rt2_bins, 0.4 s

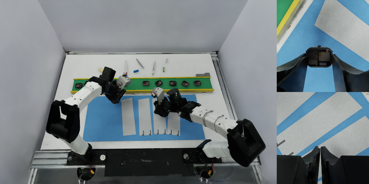R 235 -72 92, 35 66 -66, 82 -56 -13, 0. L 320 159 91, 27 -35 -90, -77 -63 2, 44. Camera -162 26 962, 52 0 -86, -1 -100 -1

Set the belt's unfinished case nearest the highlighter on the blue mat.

0 128 128 128 128 128 128 255 114 138 94 128 129 114 147
